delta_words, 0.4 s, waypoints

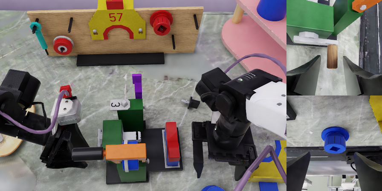R 163 625 169, -2 99 -15, 100 1 -8, 81. L -140 598 201, 87 48 -13, 4 -33 -94, 44. Camera 706, -1 86 51, 100 1 0

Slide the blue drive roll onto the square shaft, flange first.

R down 9 near 30 tipnear 5 cw 1 open 1 L right 0 close 1
